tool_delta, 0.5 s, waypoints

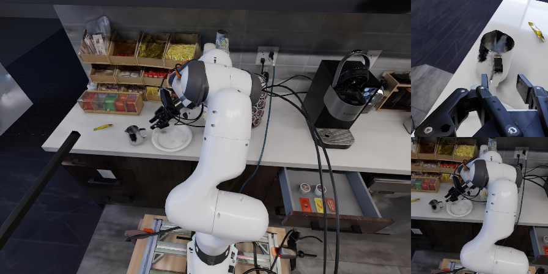R -280 744 764, -83 51 -23, -29 -4 96, 44. Camera 852, 0 74 67, 100 0 0

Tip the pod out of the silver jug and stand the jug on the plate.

R491503506499496506499
